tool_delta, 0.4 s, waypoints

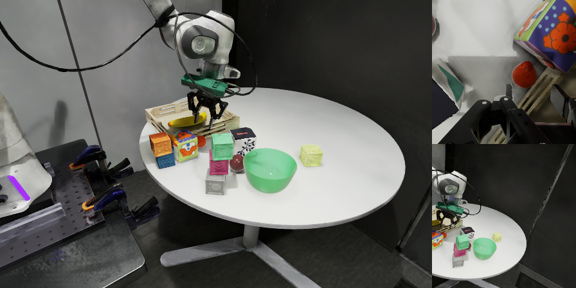R -42 418 808, -17 98 -3, -92 -15 35, 52. Camera 521, 0 53 85, 100 0 0

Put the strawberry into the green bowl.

R497499578497510493501
